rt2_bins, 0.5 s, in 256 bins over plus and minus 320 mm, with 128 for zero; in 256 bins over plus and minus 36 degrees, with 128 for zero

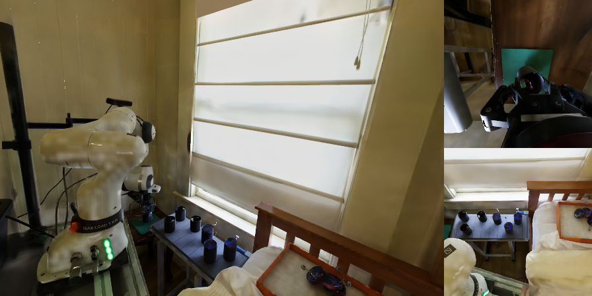R 263 554 -195, 1 -1 -100, -27 96 -1, 62. Camera -13 -613 556, 59 78 -22, 81 -58 7

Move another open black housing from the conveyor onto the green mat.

0 128 128 124 128 128 128 191
